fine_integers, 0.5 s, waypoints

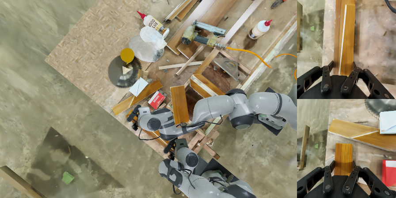R 624 300 21, 27 14 -95, 3 -99 -14, 65. L 319 294 17, 14 7 -99, 2 -100 -7, 69. Camera 583 227 1494, 5 -5 -100, -77 -64 0
62374,29994,2089,-29707,-185,-4163,6510,31855,29352,1727,-30619,-276,-2196,6881

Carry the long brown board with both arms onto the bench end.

61795,29489,4759,-29696,-150,-4113,8794,32207,29402,4579,-30622,-264,-2214,8820
